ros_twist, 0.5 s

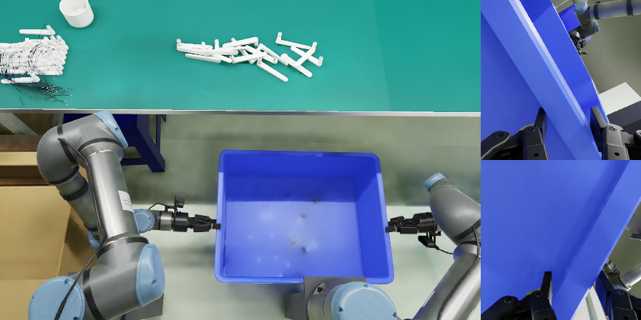R 290 -625 289, -12 99 -12, -50 4 87, 43. L 289 22 292, -2 -99 -11, -49 -8 87, 43. Camera 20 -44 1694, 36 -1 -93, 1 -100 2

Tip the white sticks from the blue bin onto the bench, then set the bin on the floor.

right_twist: {linear: {x: 0.001, y: 0.000, z: -0.009}, angular: {x: -0.01, y: 0.06, z: 0.00}}
right_gripper: {position: 0.024}
left_twist: {linear: {x: 0.001, y: -0.001, z: -0.009}, angular: {x: 0.00, y: 0.06, z: 0.00}}
left_gripper: {position: 0.024}
